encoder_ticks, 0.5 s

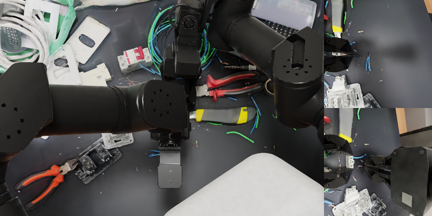R joints -63 -4 93 -20 -29 -60 98, 347 -30 36, -63 31 -71, 36 93 8, 31. L joints -104 11 -133 -109 -12 -7 -48, 301 -1 39, 0 0 -100, 31 95 0, 2. Camera 161 61 1077, 19 -6 -98, -31 -95 0
1328,1999,3108,1817,1720,1367,3158,31,861,2176,533,804,1907,1966,1502,2

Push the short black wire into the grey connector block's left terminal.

1337,1996,3062,1809,1757,1374,3168,26,899,2196,571,831,1886,1939,1465,0
